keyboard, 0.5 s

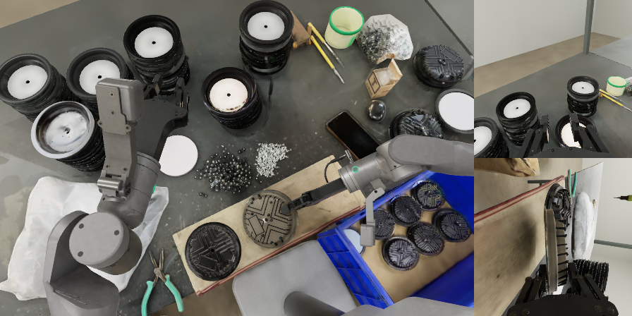R 112 702 114, -84 42 -33, -39 -91 -16, 29. L -111 415 265, 17 17 97, 98 -1 -18, 29. Camera 790, -1 95 32, 100 1 0

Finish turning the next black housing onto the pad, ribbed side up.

R> x29 L> f2 w2
